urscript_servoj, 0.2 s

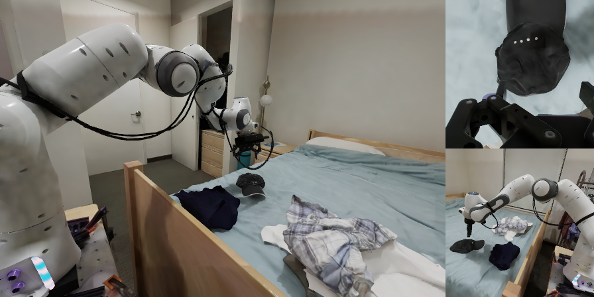R joints -6 52 18 -75 -25 141 -30, 813 99 281, 30 0 -95, -75 62 -24, 88. Camera 82 -503 594, 64 72 -26, 75 -65 6
servoj([-0.1041, 0.9050, 0.3186, -1.3077, -0.4360, 2.4629, -0.5189])
rq_move(0)

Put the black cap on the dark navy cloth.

servoj([-0.1111, 0.9811, 0.3498, -1.1827, -0.4213, 2.4196, -0.6186])
rq_move(1)
